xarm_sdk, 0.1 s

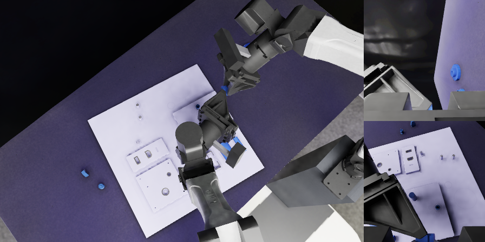R 381 -106 157, 20 66 -72, 89 -43 -14, 22. L 386 -79 153, 8 -99 -12, -11 11 -99, 9. Camera 236 198 880, 22 -20 -95, -68 -73 0
right.set_servo_cartesian([381.4, -105.9, 157.0, -168.8, -42.7, 56.9])
right.set_gripper_position(257)
left.set_servo_cartesian([386.0, -78.6, 152.7, -96.9, -5.6, -174.5])
left.set_gripper_position(106)

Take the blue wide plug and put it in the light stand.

right.set_gripper_position(613)
left.set_gripper_position(0)
